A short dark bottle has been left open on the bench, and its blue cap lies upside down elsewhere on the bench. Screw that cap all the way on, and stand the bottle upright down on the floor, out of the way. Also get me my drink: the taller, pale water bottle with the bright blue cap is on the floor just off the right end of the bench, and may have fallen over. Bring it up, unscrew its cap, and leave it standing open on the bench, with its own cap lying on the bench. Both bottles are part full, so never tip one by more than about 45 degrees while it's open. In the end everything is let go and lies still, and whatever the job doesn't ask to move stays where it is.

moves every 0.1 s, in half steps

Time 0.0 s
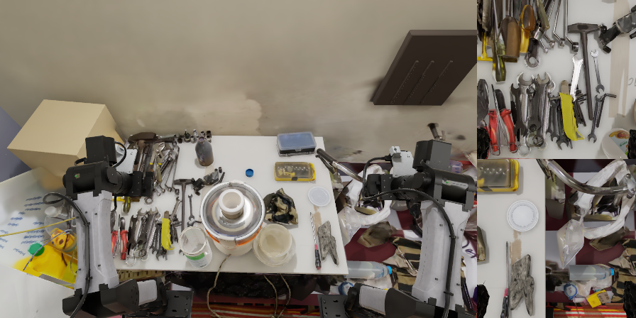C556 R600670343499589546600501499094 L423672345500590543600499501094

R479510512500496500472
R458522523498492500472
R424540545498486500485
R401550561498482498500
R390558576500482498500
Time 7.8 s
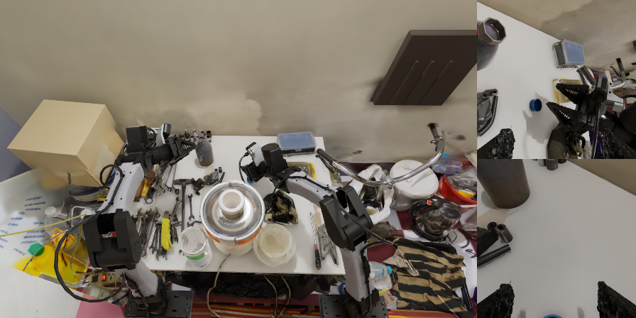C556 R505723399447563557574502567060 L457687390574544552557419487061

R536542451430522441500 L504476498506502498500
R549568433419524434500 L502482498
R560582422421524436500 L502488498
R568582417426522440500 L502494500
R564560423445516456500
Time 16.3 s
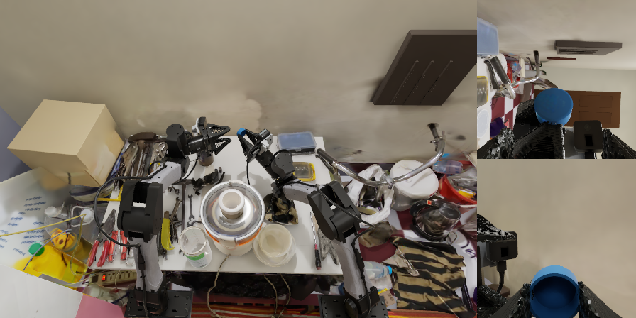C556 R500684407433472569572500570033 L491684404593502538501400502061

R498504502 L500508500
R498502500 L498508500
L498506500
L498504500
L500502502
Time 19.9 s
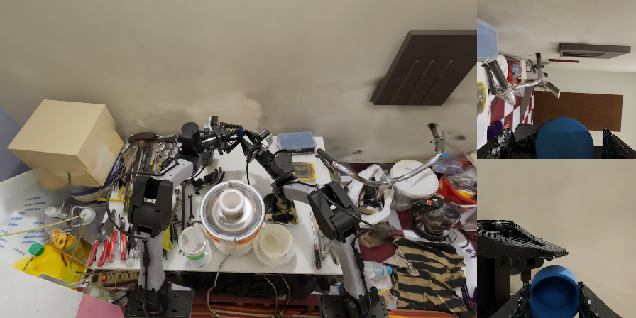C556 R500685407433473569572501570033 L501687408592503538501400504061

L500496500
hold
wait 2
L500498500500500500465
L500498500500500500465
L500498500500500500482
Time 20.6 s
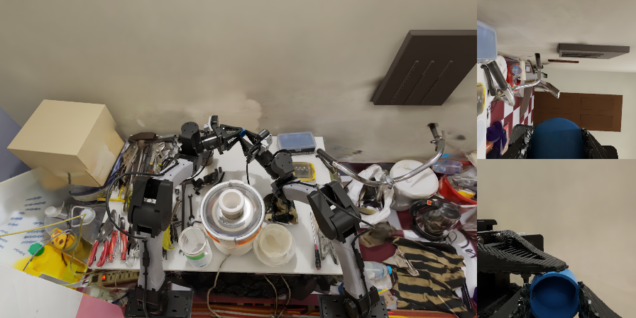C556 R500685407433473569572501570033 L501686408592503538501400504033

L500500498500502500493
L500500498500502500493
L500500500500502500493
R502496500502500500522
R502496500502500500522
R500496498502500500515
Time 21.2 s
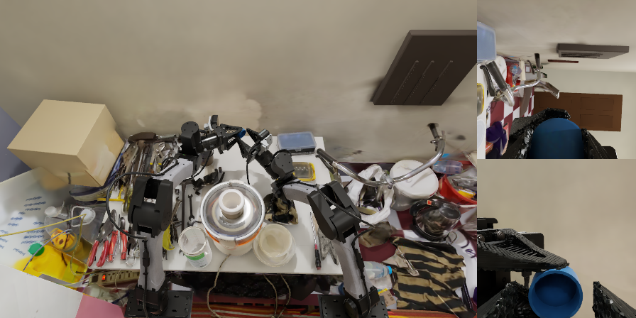C556 R500685407433473569572501570054 L501686408592502538501400503033

hold
L500504498
L500504498
R509500491
R515504483500500498500
R528510470498498496500
R539504461498496496500
R537500457493494489500 L482502499511502509490
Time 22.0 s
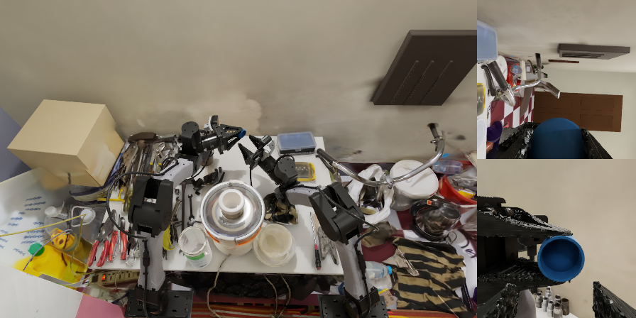C556 R503691403431479569571502571054 L501687408592503538502400504033

R529494454487492483500 L464508499523502518490
R499488466482492475500 L434516499543504537504
R469498482472492466500 L406518501562504551500
R448518498465492459500 L384512501578506562500
R433532505457492455500 L380500495589510569490
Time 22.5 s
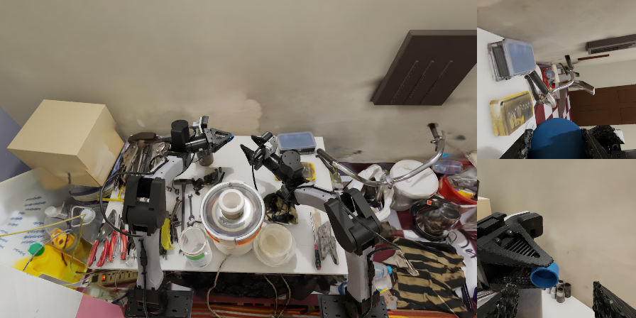C556 R503686400427495568568499573054 L487696411591517539526405482033

R424536502455490453500 L385490487595514571490
R428536499454492450500 L387484480597518573504
R436536497456494451500 L387484478597518575500
R442550498454496448500 L387486480597518577500
R448576498452498448500 L389488482595516575490
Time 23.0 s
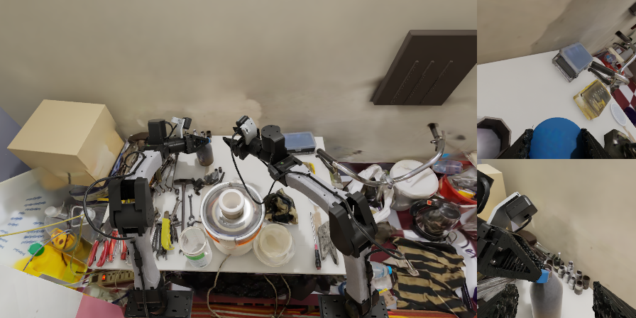C556 R487677401423520561562497579054 L465702411583533545555444439033

R456608503450500448500 L391488486593514575490
R470626498451502452500 L409484489579510564504
R482622495457502457500 L425486488564508555500
R495602492466502467500 L457486485541506537500
R499580492478502476500 L479482482524506524490
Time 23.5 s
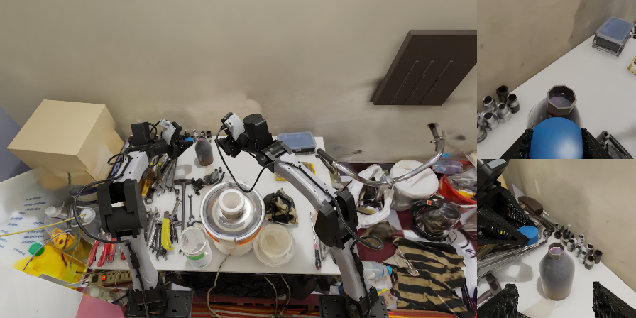C556 R481684401428543554560500580054 L450703412575538554562490422033

R503566492483504481500 L491478481515502513490
R500558496487504485500 L493476481509500509504
R496550500491502487500 L493474481508500507500
R494544500493502489500 L493472483508500505500
R494538500493502491500 L493472485506500502490
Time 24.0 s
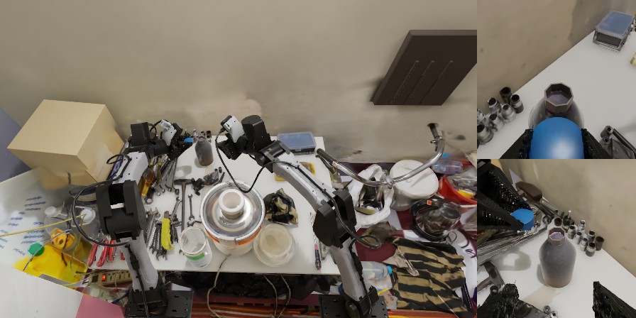C556 R482689401431549553561501579054 L450702411574539555561497421033

R498528500494502494500 L493482489
R500512500 L494498496500498500504
L498508498
R500494502 L502510498
R500492502
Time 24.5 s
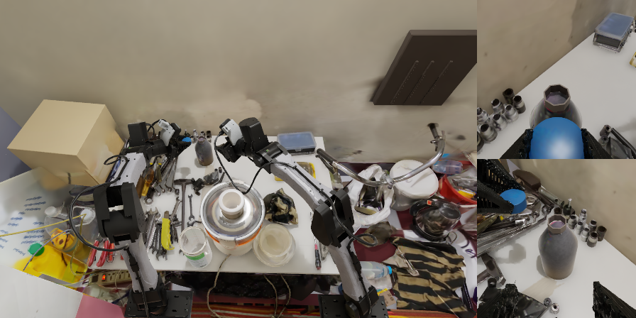C556 R482692400433552552561501579054 L449700410573539556561498421033

R500494502 L500502502498500500490
R500494502
R500494502 L502500502498500500504
R500496502
R500496502
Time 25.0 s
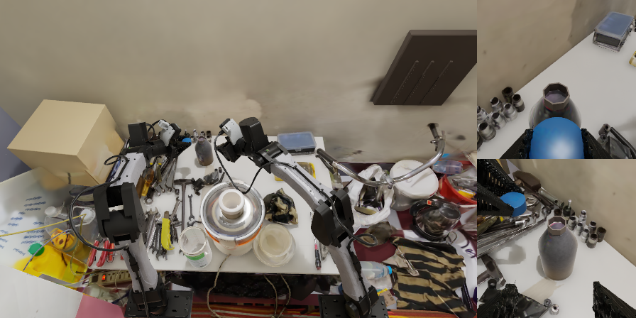C556 R482692401432552552561501579054 L449701409573539555561497421033

L500498504
L500498504500500500490
L500496504
L500496504502500500504
L500498504
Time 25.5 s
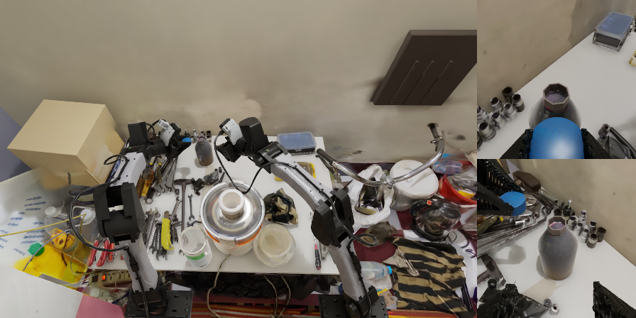C556 R482692401432552552561501579054 L449700409573539555561497421033

hold
hold
L502500504502500500490
L517500515502500500504
L534502527
L549504540
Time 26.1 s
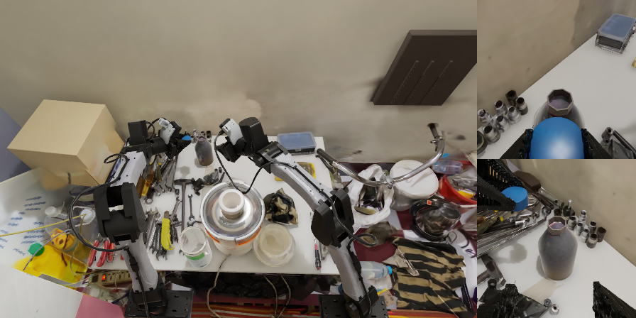C556 R482692401432552552561501579054 L450698411573539557562499421033

L565514547500502498490
L563524547
L553526544496498498504
L530522532
L516516521
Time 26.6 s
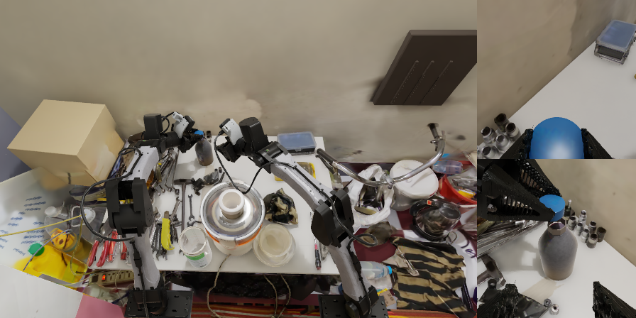C556 R482692401432552552561501579054 L460699418574539555561499420033

L507514515
L505516512
L505516510
L505516510
L505516508
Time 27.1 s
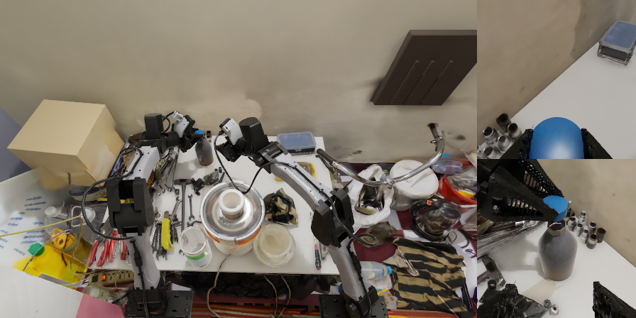C556 R481692401432552552561500579054 L460700419573539556562498421033

L506510504
L506502502500500500490
hold
L500498500502500500504
hold
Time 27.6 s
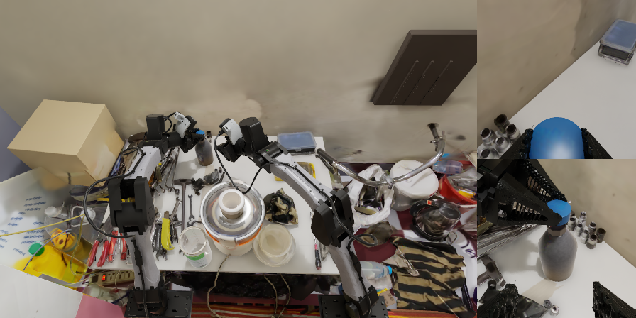C556 R481692401432552552561500579054 L461701419573539556562498421033

hold
L498502498500500500490
L498502496
L498502496498500500504
L500512494
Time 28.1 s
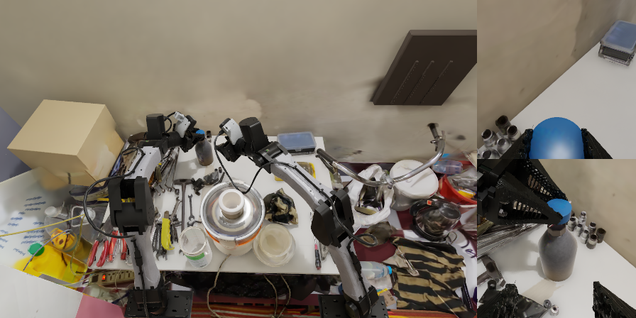C556 R481692401432552552561500579054 L461701420573538557562499421033

L501518492498500500490
L501524492
L501526490498500500504
L501524492
L500526494498500500490
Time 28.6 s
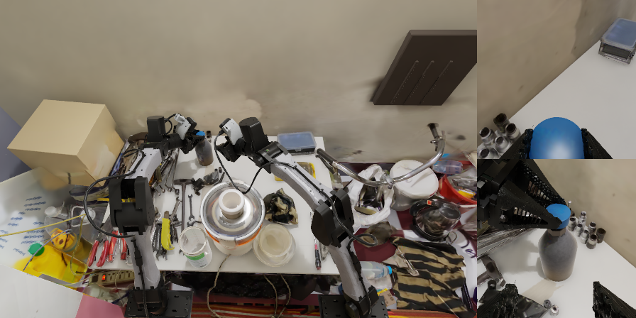C556 R481692401432552552561500579054 L461703419573538557562499421033

L502528494
L500532494496500500504
L500530494
L500526494
L500526494494500500490
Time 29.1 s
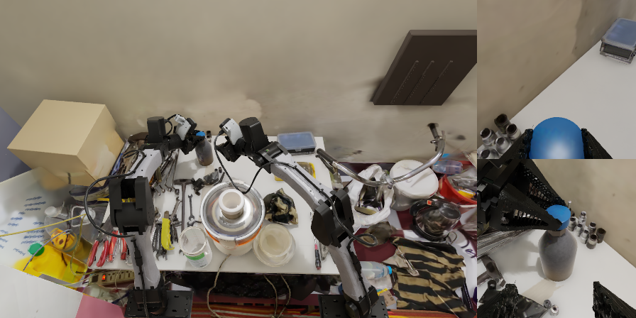C556 R481692401432552552561500579054 L461703419573537557562500421033

L500526494
L501528492494500500504
L501528492494500500500
L500524494494500500490
L500514498
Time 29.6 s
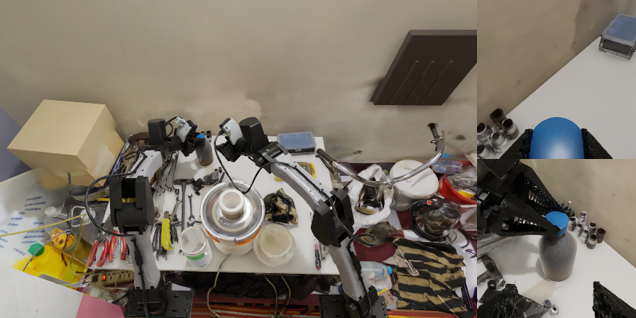C556 R481692401432552552561500579054 L461706419573538557562499421033

L500506498498500500504
L500504498
L500504498498500500490
L500504498
L500504498498500500504
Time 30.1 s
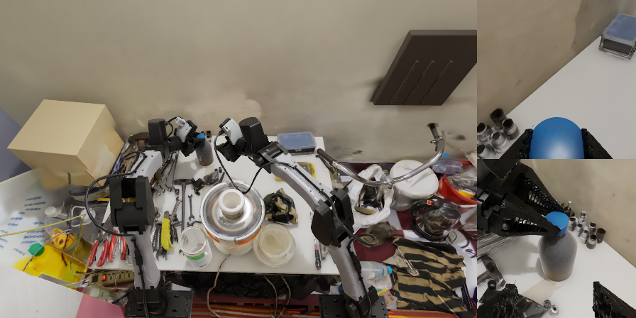C556 R481692401432552552561500579054 L461706419573538557562499421033

L500504498
L500504498498500500490
L500504498
L500504498498500500504
L500504498
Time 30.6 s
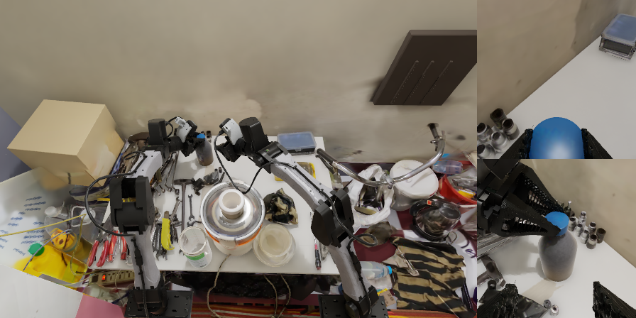C556 R481692401432552552561500579054 L461706419573538557562499421033

L500504498498500500490
hold
L500504498498500500504
hold
L500504498498500500490
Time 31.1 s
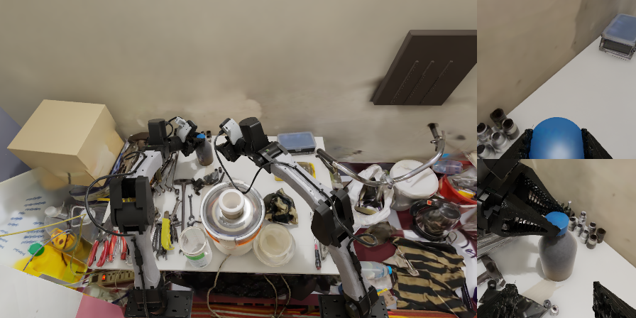C556 R481692401432552552561500579054 L461706419573538557562499421033

hold
L500502498498500500504
L502504498498500500540
L500504498498500500540
L500500500500500500540
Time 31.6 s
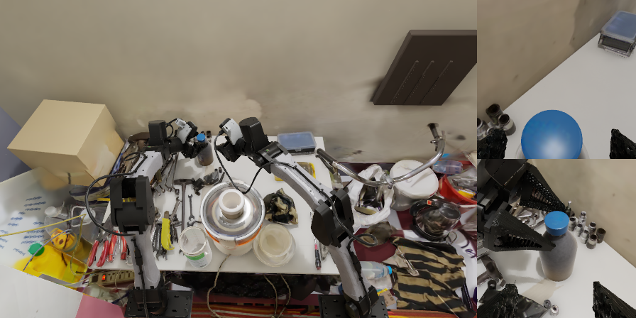C556 R481692401432552552561500579054 L461708418573539556562497421075

L500490504502502500523
L500486504504502500514
L500486504
L502484506506500500500
L500482506506500500500
L500482506506500500500
L500502506510500495500
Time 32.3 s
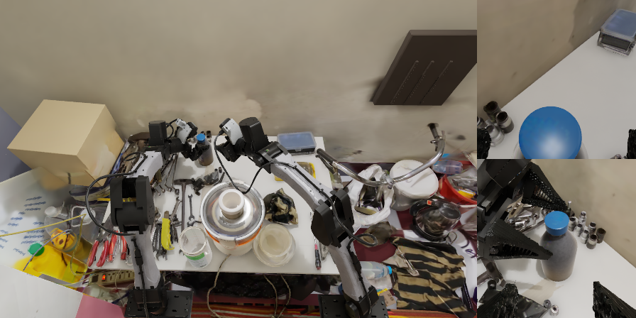C556 R481692401432552552561500579054 L461708418573540556562496422093

L500520506515500489500
L500544504517500483500
L500566498516502479500
L500552498513502481500
L500534500515502483500
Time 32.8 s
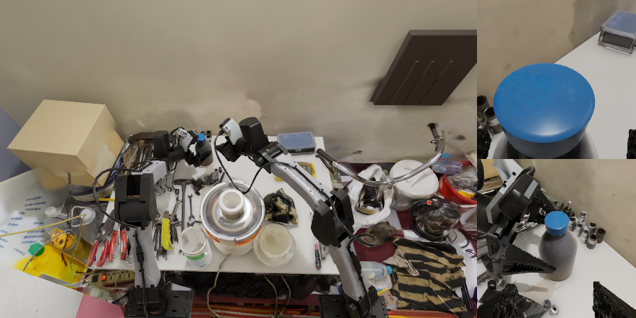C556 R481692401432552552561500579054 L463719418576531557561495421093

L496514502519502483500
L494514500519500483500
L492522495515500487500
L490524493511500489500
L488516495511500489500
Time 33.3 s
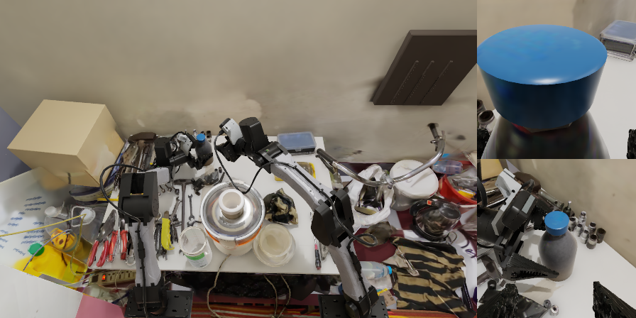C556 R481692401432552552561500579054 L464722419578521559561497420093

L488514495509500491500
L488518493507500490500
L489522491507498490500
L489522489505498492500
L489518489502498494500
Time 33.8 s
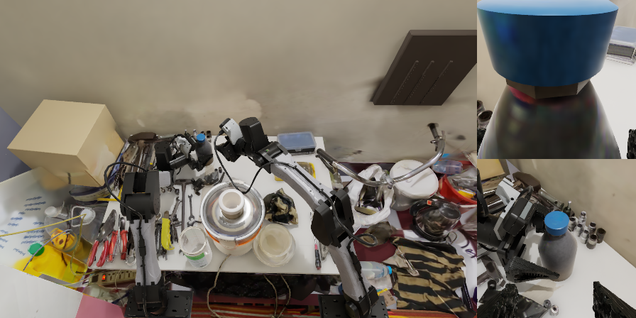C556 R481692401432552552561500579054 L463725419579515560560498420093

L489510491
L489506491
L489508489
L489510489
L489512489
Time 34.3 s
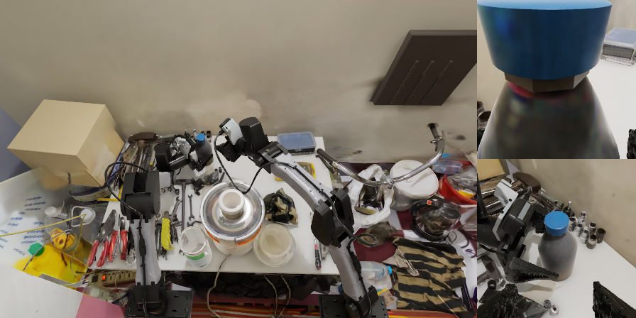C556 R481692401432552552561500579054 L463725419579514560561498420093

L490510493
L494504496
hold
hold
hold
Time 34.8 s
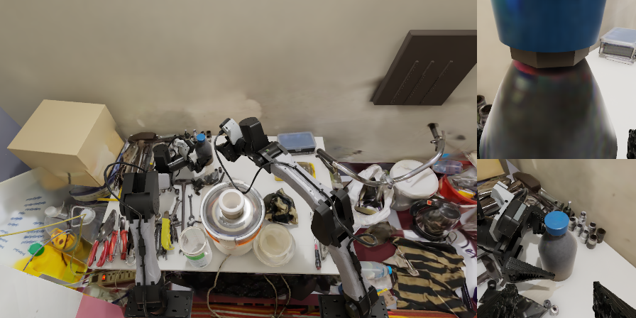C556 R481692401432552552561500579054 L462726418579513560561498421093

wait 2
L498508500
L496512498
L496514498
L496508498500500500462
L498502500500500500462
L498498500502500500479
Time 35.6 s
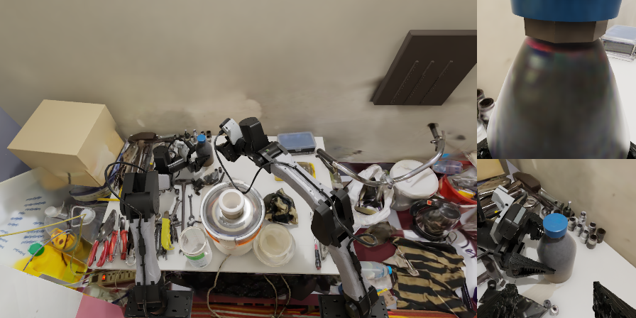C556 R481692401432552552561500579054 L462727418579513560561497421069

L500500500502500500486
L500500500502500500486
L498500500502500500486
L500500500
hold
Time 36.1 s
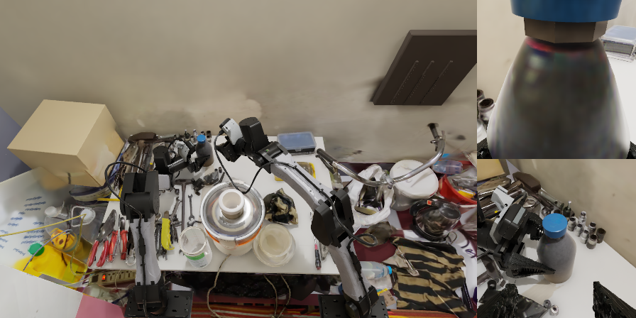C556 R481692401432552552561500579054 L462727418579513560561497421069

hold
hold
R513498493502494494508 L508482503500502502490
R527498486503490488508 L516466503
R548498473506480476505 L546466503498512504490
R569496459506474468500 L576464502496520506490
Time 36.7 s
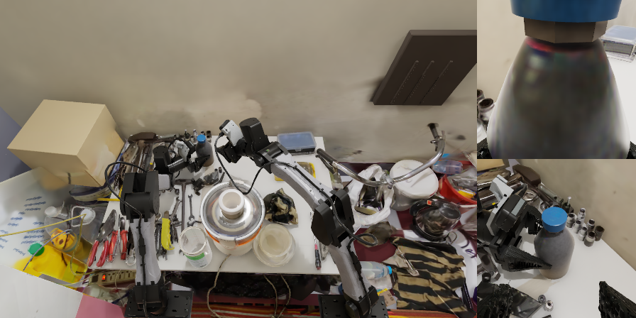C556 R484695400434555551558494581062 L462727418579514559560497420069

R590484445507466460500 L600464501497528508490
R597464435511460459500 L623464495497534508490
R596456427511456459500 L625464491501536508490
R596468419509454457500 L617470491501536508490
R597486415506454452500 L607474486503536510490
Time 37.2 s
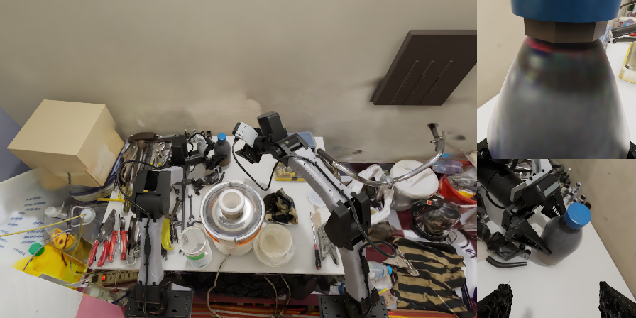C556 R501690395440566545538474589062 L483726417588519543545495411069

R599496415504454452500 L604476476505536512490
R599498413502452450500 L595476461507536513490
R601496413502454452500 L590474451509536513490
R601492413502452450500 L579472442511536515490
R601488415506452450500 L571472435511534515490
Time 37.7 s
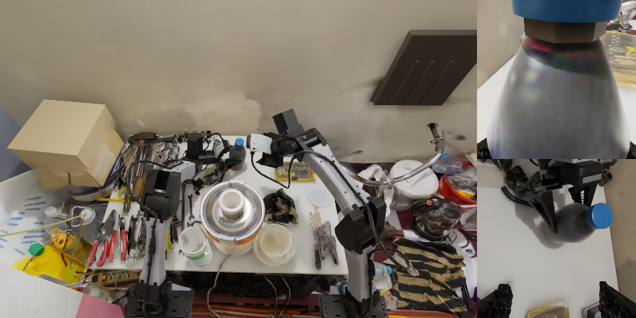C556 R517691386451580536506462592062 L498727412593525527528502404069

R586490424506450452500 L566472423511534517490
R571492433505450454500 L567472409507534519490
R548500443503448458500 L568474401506532521490
R531506454501448462500 L564478396504532522490
R517518463496452468500 L558478398506530523490
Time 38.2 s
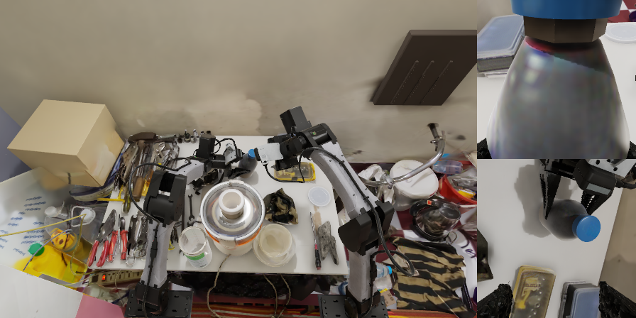C556 R526687381461586533471455584062 L509726399594533513510510401069

R506542470490456469500 L551480402506528523490
R502558472484460469500 L543480407506526521490
R496556470482460471500 L538482415504522520490
R493544465484464475500 L525480434501516516490
R495536460484468477500 L514480451497510512490
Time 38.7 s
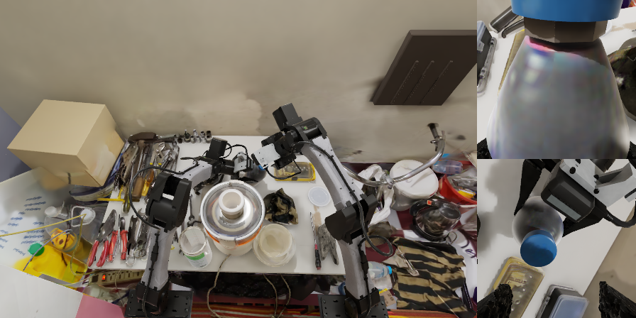C556 R524693385466590527448458575062 L516726389592540503496517402069

R501530454483476481500 L505480462495506508490
R507526456483484485500 L502478468495504508490
R511524457481490489500 L502480468495504508490
R509522461483494491500 L504478470493504508490
R507522462482496493500 L504480472494504506490
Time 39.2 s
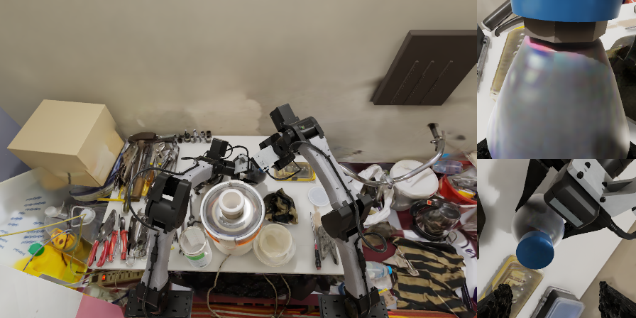C556 R524693383468591525442460571062 L516726386590543502494516401069

R507522464482496493500 L503482480496504502490
R507520466482496493500 L503482490
R504518472486498495500 L500482498
R501514480490498497500 L502482502
R501506490 L502482504
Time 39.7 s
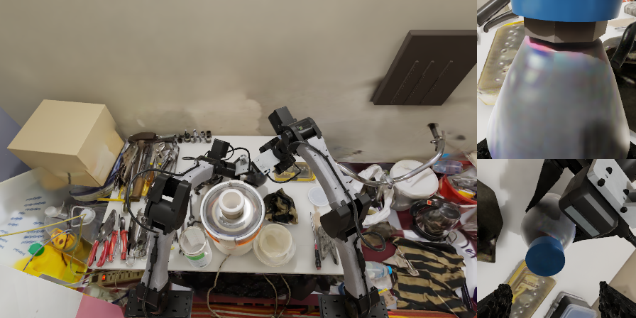C556 R524696380471594519440467572062 L516726384589545499493512401069

R500500494 L502482506504500496490
R498496496 L502484506504500496490
R498494498 L502486504
R498494500 L502490504
R498494500 L502492504
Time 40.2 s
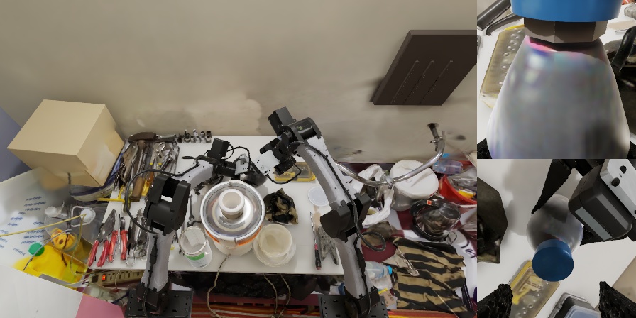C556 R525697379471594517439468573062 L516724384589545500493513401069

R498496500 L502494504
R498494500 L502494504
R498496500 L502496504
R500494502 L502496504
R500494502 L502496502
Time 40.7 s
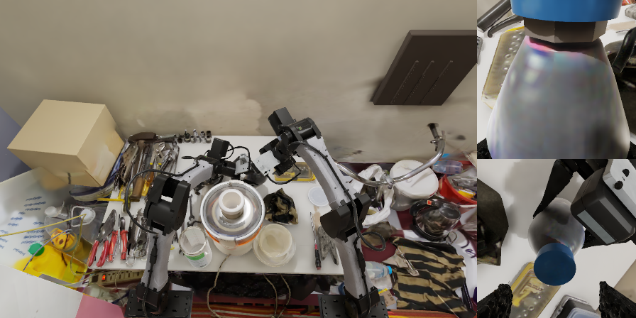C556 R524697379471594516439469573062 L516724384590544500493514401069

R500492502
R500492502
R500494504
R500494502
R500494502
R496506502
R492516503
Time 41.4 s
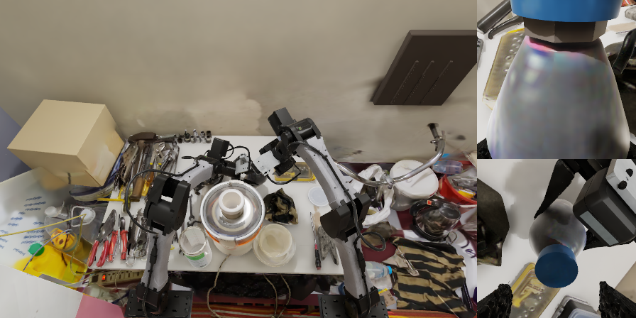C556 R525698378472595515439470573062 L516724384590544500493515401069

R490520505
R485508509506500502500
R485498511510500505500
R485494511510500505500
R485498509508502503500
